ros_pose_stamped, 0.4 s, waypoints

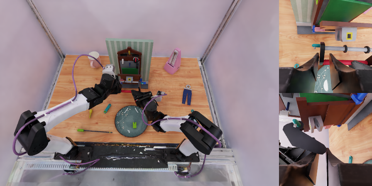R 317 -29 175, 93 35 -9, -3 -19 -98, 13. L 348 63 193, 81 -26 -52, -12 -95 29, 23. Camera -120 -49 917, 50 -1 -86, 1 -100 2
right_pose: {position: {x: 0.3168, y: -0.0289, z: 0.1745}, orientation: {x: -0.642, y: 0.367, z: -0.430, w: 0.518}}
right_gripper: {position: 0.0132}
left_pose: {position: {x: 0.3476, y: 0.0628, z: 0.1933}, orientation: {x: 0.872, y: 0.017, z: 0.463, w: 0.158}}
left_gripper: {position: 0.0232}

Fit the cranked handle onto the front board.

right_pose: {position: {x: 0.3220, y: -0.0285, z: 0.1292}, orientation: {x: -0.617, y: 0.389, z: -0.331, w: 0.599}}
right_gripper: {position: 0.0000}
left_pose: {position: {x: 0.3403, y: 0.0551, z: 0.2105}, orientation: {x: 0.863, y: 0.017, z: 0.469, w: 0.189}}
left_gripper: {position: 0.0221}
